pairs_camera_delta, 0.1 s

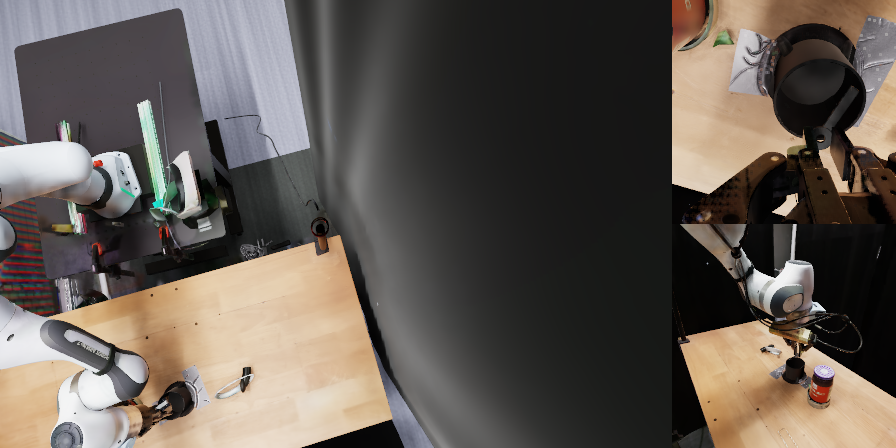R -477 532 1067, 15 32 94, 75 -66 11, 18. Camera 1256, 0 -18 -98

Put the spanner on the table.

position x=+0 y=-3 z=+1 rotation rx=+0.0 ry=+0.1 rz=-0.1 grip=-18
